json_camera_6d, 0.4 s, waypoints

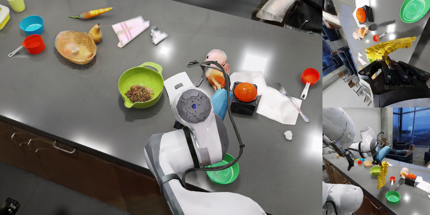R 70 1 977, 1 1 100, -35 94 0, 14. Camera 1091, 0 -56 -83
{"arm": {"position": [0.070, 0.001, 0.977], "rotation": [0.938, 0.346, -0.013, -0.346, 0.938, -0.004], "gripper": 0.014}}

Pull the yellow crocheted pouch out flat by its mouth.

{"arm": {"position": [0.069, 0.003, 0.980], "rotation": [0.938, 0.347, -0.015, -0.347, 0.938, -0.006], "gripper": 0.000}}
